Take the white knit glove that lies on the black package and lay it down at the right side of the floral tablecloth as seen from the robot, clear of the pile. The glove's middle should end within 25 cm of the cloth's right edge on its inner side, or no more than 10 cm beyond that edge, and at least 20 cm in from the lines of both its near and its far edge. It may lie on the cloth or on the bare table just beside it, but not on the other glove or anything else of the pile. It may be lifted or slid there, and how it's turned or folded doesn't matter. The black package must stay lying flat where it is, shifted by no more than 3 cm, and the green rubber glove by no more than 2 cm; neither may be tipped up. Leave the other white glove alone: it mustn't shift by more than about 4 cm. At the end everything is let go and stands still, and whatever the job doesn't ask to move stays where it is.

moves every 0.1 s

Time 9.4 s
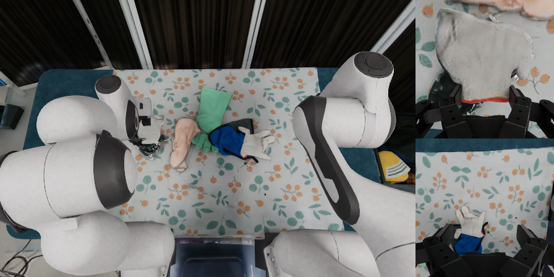C569 R582697330501600501496501400085e575614211 L439755355500600500509500400061e450609276

hold
L499499503
L499499503
L499499503
L499499503
L500499503
L500500503
L500500502
hold
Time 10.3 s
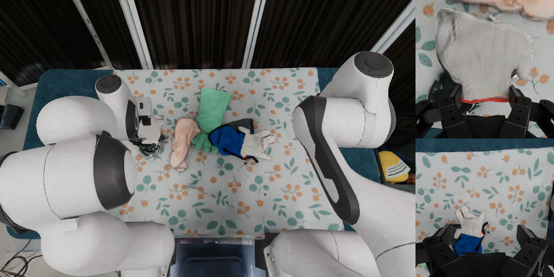C569 R582697330501600501496501400085e575614211 L439755355500600500509501400061e450609276

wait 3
L515501503499503500490
L530501504499505500490
L533501505500506500490
L541501506500506499490
L543502506500507499490
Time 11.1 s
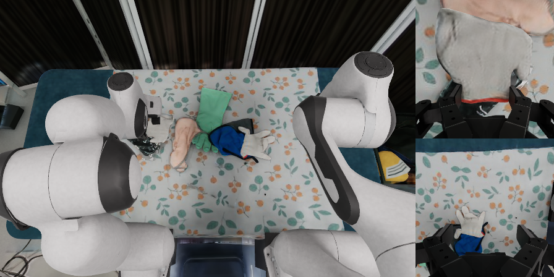C569 R582697330501600501496501400085e575614211 L449754357500600500503500400061e452609276

L547502507499507499490
L537503506499505499490
L539504507499505499490
L541505507499505499490
L546505508499506499490
